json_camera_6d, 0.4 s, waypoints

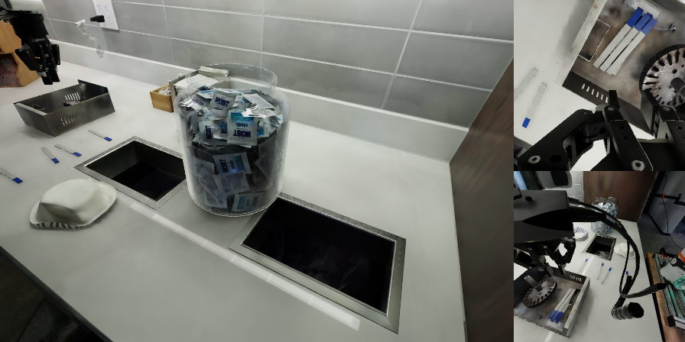R -603 -269 737, -3 84 54, -2 -54 84, 28. Camera 395, 3 -79 -61
{"arm": {"position": [-0.603, -0.269, 0.737], "rotation": [-0.999, -0.011, -0.036, -0.024, -0.539, 0.842], "gripper": 0.028}}

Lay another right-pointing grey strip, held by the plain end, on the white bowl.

{"arm": {"position": [-0.544, -0.249, 0.701], "rotation": [-0.829, 0.321, -0.457, -0.558, -0.495, 0.665], "gripper": 0.028}}
